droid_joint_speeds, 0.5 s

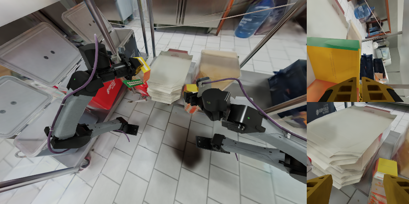R joints 65 56 61 -34 39 19, 217 -111 318, 86 35 -38, 38 -92 1, 60. L joints -27 58 85 -43 13 -68, 249 160 440, 73 -62 -28, 0 -41 91, 2. Camera -84 9 716, 45 17 -88, 18 -98 -10

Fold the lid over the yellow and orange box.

[-0.75, 0.31, 0.34, -0.38, -0.69, -0.18, 0.17, 0.35, 0.04, 0.23, -0.38, -0.10, 0.32, 1.00]
